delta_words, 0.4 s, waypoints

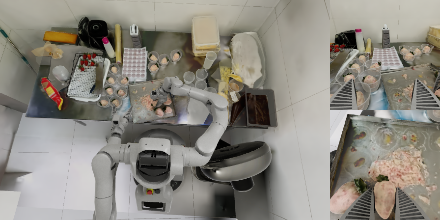R -55 1304 467, -33 94 -10, -30 -1 95, 44. L -276 1157 395, 4 37 93, 100 2 -5, 119. Camera 1334, 1 95 30, 100 -2 0

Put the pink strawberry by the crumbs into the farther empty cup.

R right 1 up 9 close 2
